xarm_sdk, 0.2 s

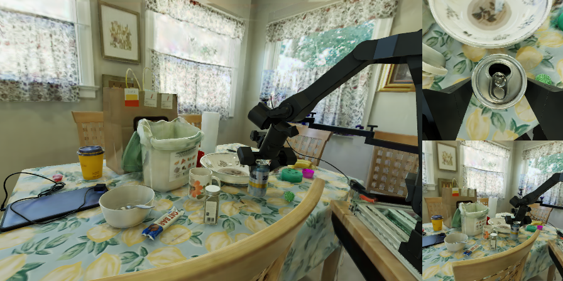R 281 -294 128, 16 -47 -87, -94 -33 0, 63. Camera 365 348 356, 14 -97 -21, -99 -16 7
arm.set_servo_cartesian([280.7, -293.8, 128.0, 179.9, -30.0, -70.6])
arm.set_gripper_position(622)

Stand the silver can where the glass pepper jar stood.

arm.set_servo_cartesian([280.4, -294.6, 113.9, 179.8, -30.0, -71.2])
arm.set_gripper_position(580)
